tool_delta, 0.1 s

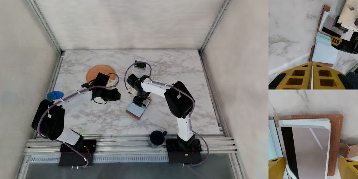R 61 929 466, 9 99 12, 52 -15 84, 65. L -87 857 441, 61 78 17, 79 -58 -19, 0. Camera 954, 1 86 51, 100 -1 0

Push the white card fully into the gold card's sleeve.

R500500500500500500501 L500500500500500500500
